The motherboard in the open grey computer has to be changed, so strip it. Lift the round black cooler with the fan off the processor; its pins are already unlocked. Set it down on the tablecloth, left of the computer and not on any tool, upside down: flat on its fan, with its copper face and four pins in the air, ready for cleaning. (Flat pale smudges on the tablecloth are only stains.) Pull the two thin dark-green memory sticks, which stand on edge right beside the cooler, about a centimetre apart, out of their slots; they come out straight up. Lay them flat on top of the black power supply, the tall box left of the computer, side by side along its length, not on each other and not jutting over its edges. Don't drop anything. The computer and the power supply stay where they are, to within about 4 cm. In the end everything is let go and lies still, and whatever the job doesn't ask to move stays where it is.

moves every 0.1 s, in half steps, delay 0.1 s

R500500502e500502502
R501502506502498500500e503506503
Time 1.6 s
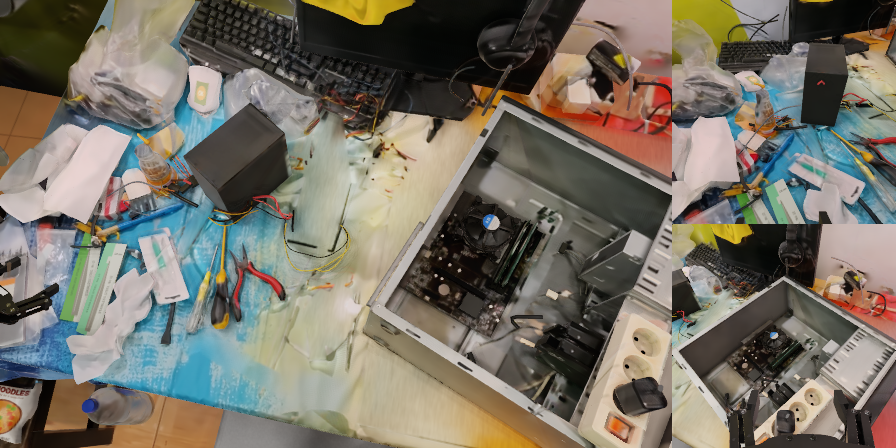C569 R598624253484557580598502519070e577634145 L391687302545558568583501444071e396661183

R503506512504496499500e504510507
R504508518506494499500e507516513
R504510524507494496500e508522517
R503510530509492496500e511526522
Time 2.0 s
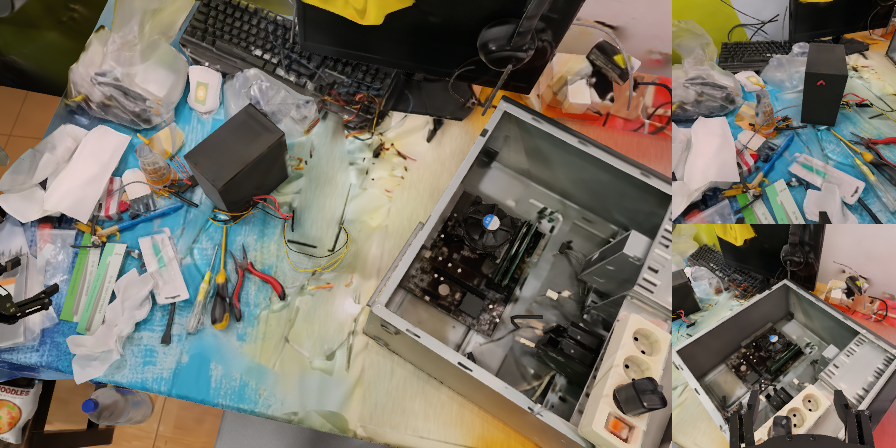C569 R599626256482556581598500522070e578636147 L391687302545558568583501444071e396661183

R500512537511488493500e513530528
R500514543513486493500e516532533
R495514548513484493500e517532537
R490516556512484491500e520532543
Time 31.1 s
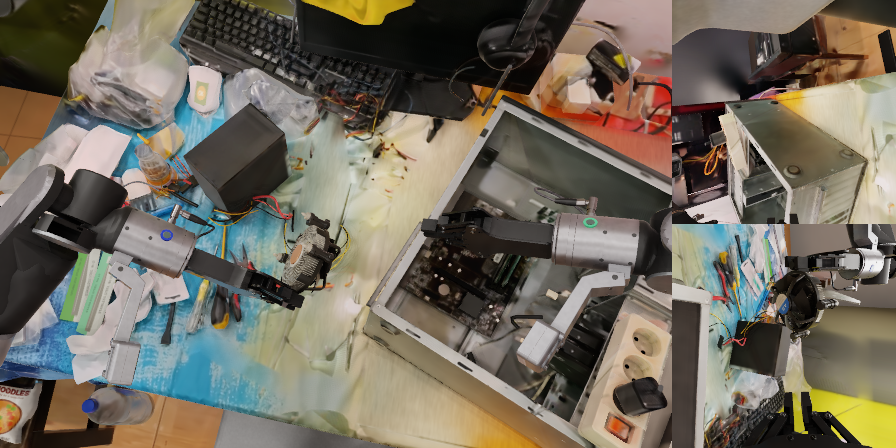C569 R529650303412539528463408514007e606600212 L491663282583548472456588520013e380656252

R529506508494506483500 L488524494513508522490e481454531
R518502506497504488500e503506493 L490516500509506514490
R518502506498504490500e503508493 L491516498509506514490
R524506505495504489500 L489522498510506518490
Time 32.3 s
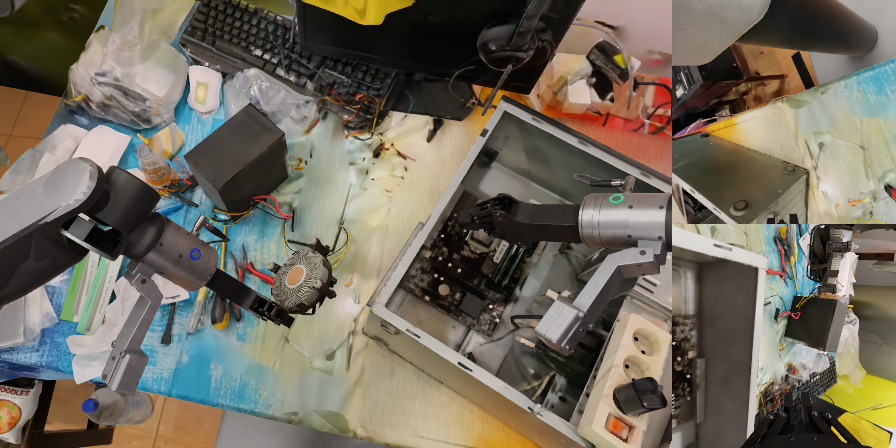C569 R543655307431566530440425527007e605597212 L485675279558578474436563544013e377640266

R527506508494506483500 L487522497513508522490
R518504506495504489500 L495512497509506512490
R518504506498504490500e499502504 L495512497509506512490e505470521
R526508506495504487500e499502506 L489520498512508518490e508464527
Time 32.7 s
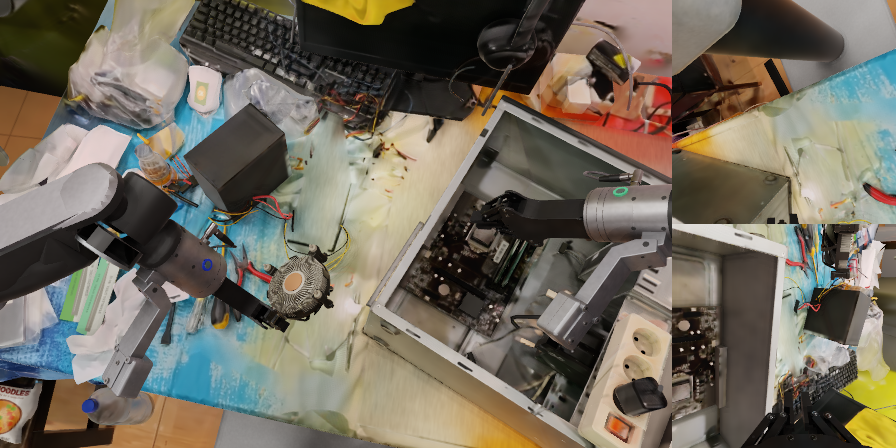C569 R548657308439574529434432532007e604595213 L483679278547586477431551551013e379636270

R527506508494504485500 L485524499515510521490
R516504507497504488500 L492516500509506512490
R516502507497504488500 L495514497509506512490
R524508505494504485500 L490520500512506518490e517468529
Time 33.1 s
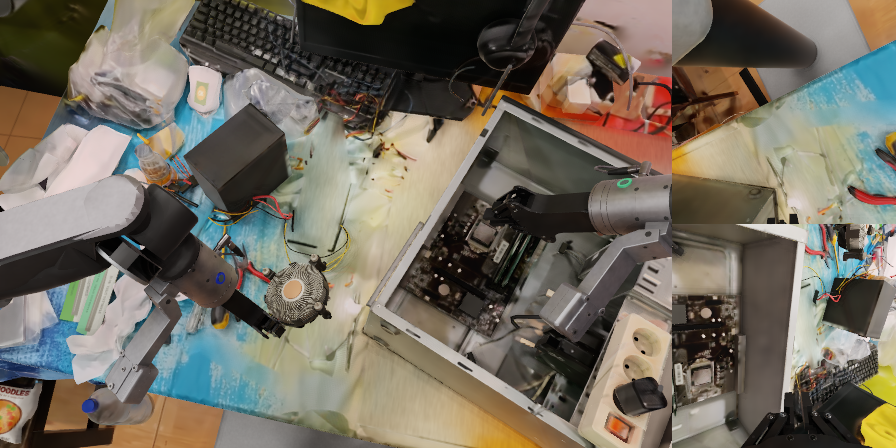C569 R552658309447580529429440536007e604594214 L481683278535592482429539558013e381632274

R527508508494506483500 L491522496513510520490e522460534
R518504506496504491500 L490514502509506514490
R517504504496502491500e500504508 L494516499509506512490
R526508504494504485500e498504511 L491524498512508516490
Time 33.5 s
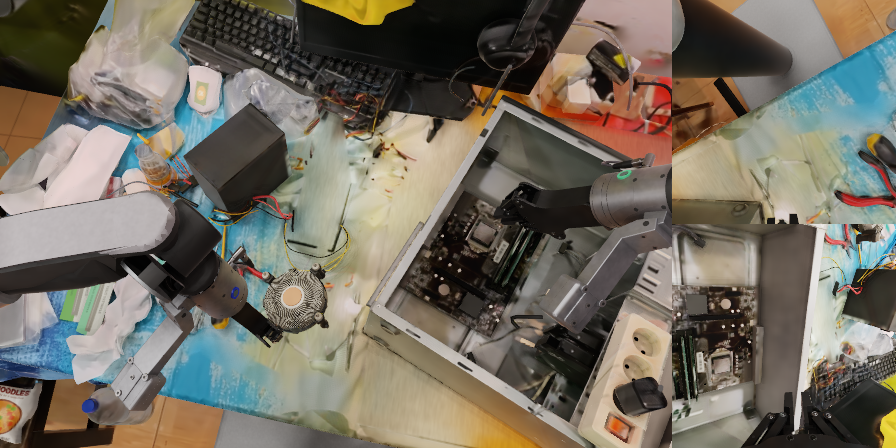C569 R557659310456586527424449541007e603592216 L479686277524596486428527564013e385627279

R522508507494506485500 L491526496513510520490e532460532
R516506507498504490500 L492518500511506514490e525458527
R516506507498502490500 L494518501509504512490
R524508505495504487500 L494524501509506512490
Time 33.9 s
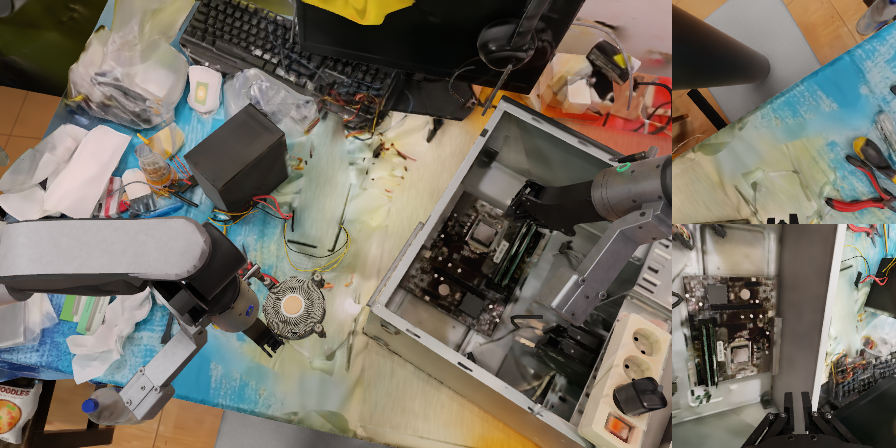C569 R561661311465590525421457544007e602592219 L478691276513599492429515569013e390622284

R524508505494506485500 L496530499509506512490
R520506506495504487500 L494526501509504510490e527476518
R520508506495502489500 L496526501506504509490e524476517
R522510507497504486500 L497526503506502507490
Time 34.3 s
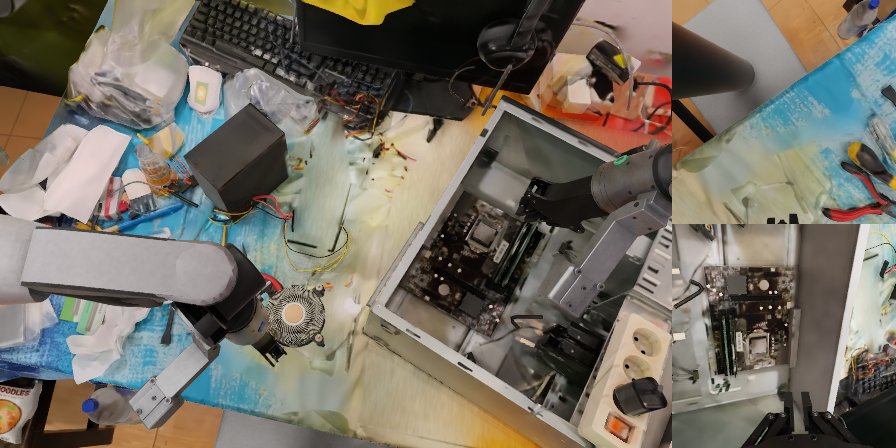C569 R566663312475594523419467548007e601590221 L477696274505600496431506572013e395620287

R524512505497504486500 L498528500506502507490
R519512504495502489500 L500526500504502507490e526486513
R519514504495504489500 L500528500e524478513
R519518504495504489500 L499528506
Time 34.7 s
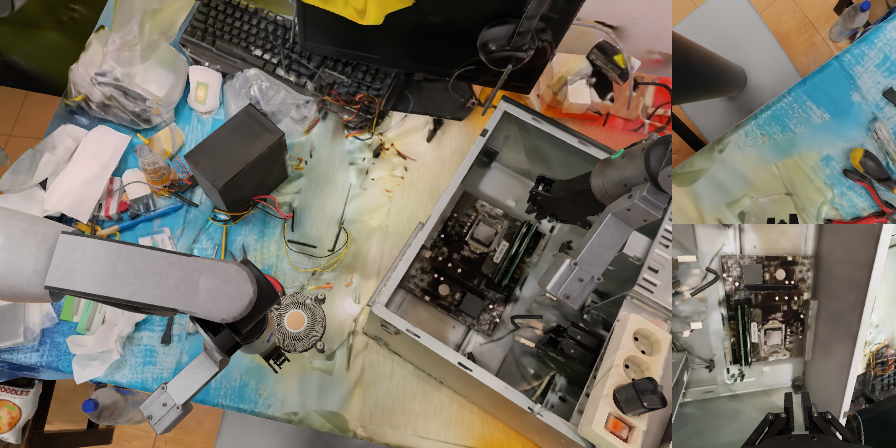C569 R570664314484596521418475551007e599588224 L477702273501600498432502573013e400618290

R521518501495502489500 L501530504
R519518502495502489500 L502528500502500501490e521486510
R517520502497502488500 L501528498e523478511
R516522500498500490500 L499526506
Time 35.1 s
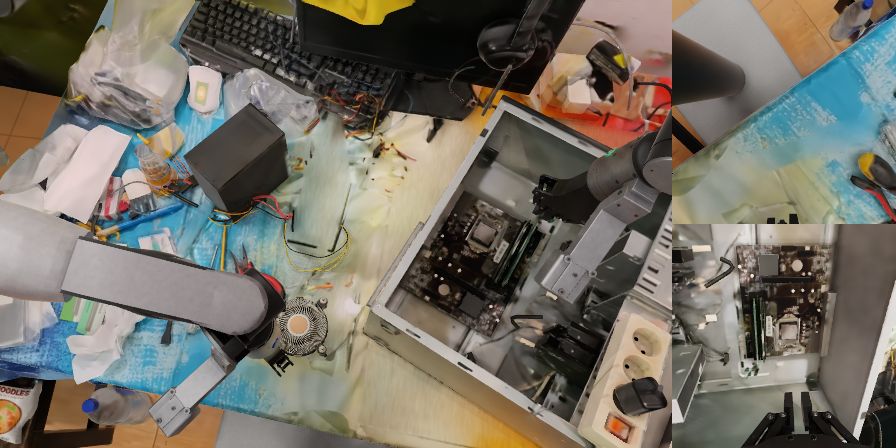C569 R574667314492598519417483553007e598587227 L478707273501600499432501573013e403616291

R514522499496500493500 L501526504
R513520501496500493500 L502526500e520492508
R508514500 L502518500e520480508
R506514501499502496500 L500514508
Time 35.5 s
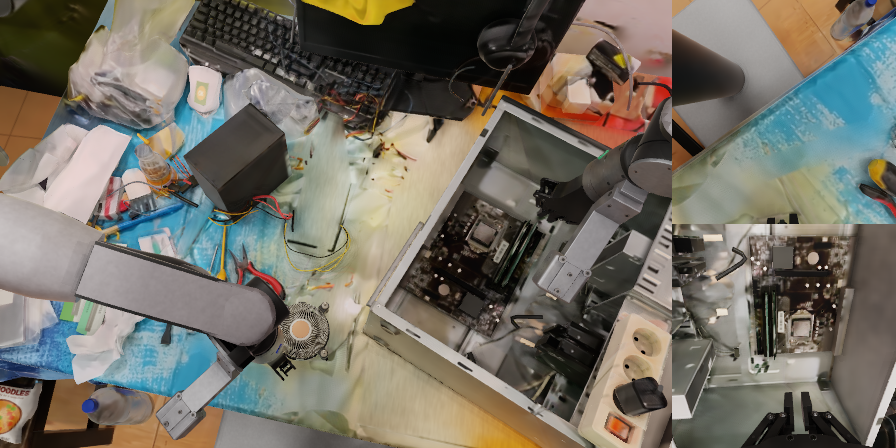C569 R577671315498598518416489553007e597587229 L478712272500600499432501573013e406615292

R508514500499502494500 L502516508
R508516498 L501518504
R508516498497500497500e501514506 L502518501e515492505
R508516500497500497500e501514506 L502516501e518488506
